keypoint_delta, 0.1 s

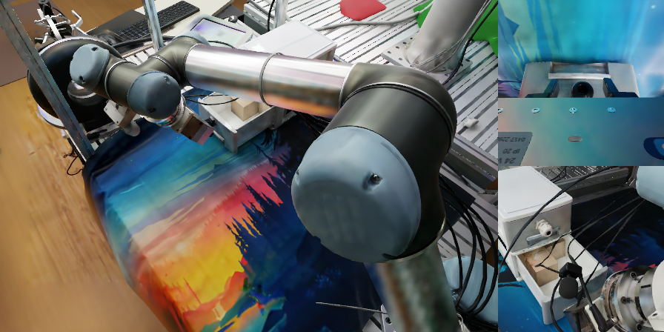R -104 641 587, 43 82 38, -66 1 75, 50. Camera 713, 3 81 58, 100 -3 0

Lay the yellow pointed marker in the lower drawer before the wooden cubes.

R492467487502502493498502501
